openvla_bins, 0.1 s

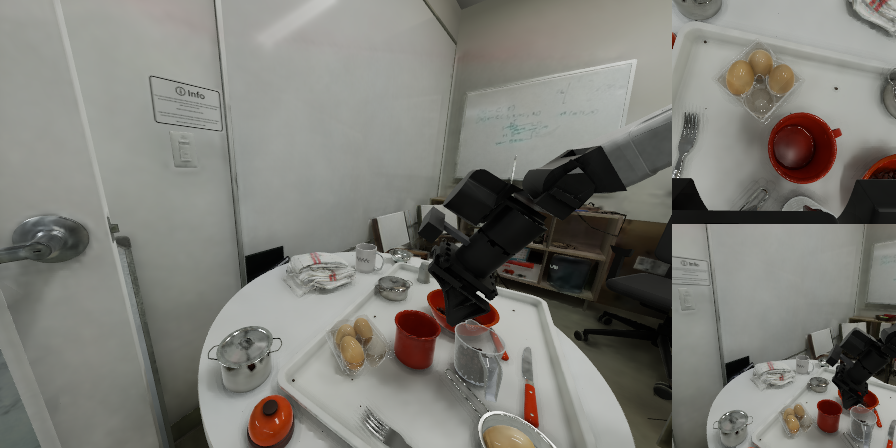R 209 156 397, -45 74 51, 44 -31 84, 40. Camera 400, 2 -97 -25

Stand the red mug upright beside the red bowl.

131 127 127 128 128 128 137
